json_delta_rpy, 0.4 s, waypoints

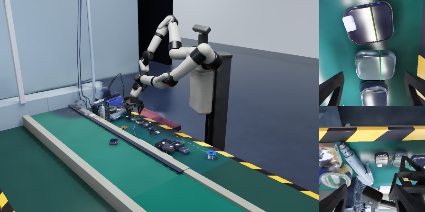R 305 -312 182, 29 10 -95, -35 94 -1, 56. L 385 -189 46, 1 -1 -100, -97 -26 -1, 73. Camera 900 1768 842, -31 -89 -34, -94 33 0

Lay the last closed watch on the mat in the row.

{"right": {"position": {"x": 0.5, "y": -0.5, "z": 0.4}, "rotation": {"roll": -0.1, "pitch": 0.0, "yaw": 0.0}, "grip": 0.63}, "left": {"position": {"x": 0.5, "y": 2.4, "z": 67.2}, "rotation": {"roll": 0.6, "pitch": 0.3, "yaw": -0.1}, "grip": 0.82}}
